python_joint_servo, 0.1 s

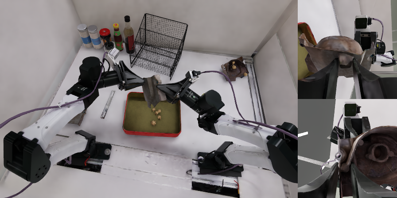R joints 44 66 23 60 -15 87, 194 1 296, 48 84 23, 22 14 -97, 23. L joints -19 55 39 4 44 -63, 231 82 273, 44 -88 -14, -22 -26 94, 24. Camera -171 22 826, 50 3 -86, 8 -100 2
right.servo_j([0.775, 1.160, 0.406, 1.048, -0.269, 1.522])
right.gripper.move(0.023)
left.servo_j([-0.330, 0.963, 0.689, 0.076, 0.759, -1.091])
left.gripper.move(0.024)

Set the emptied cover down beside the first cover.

right.gripper.move(0.040)
left.gripper.move(0.000)
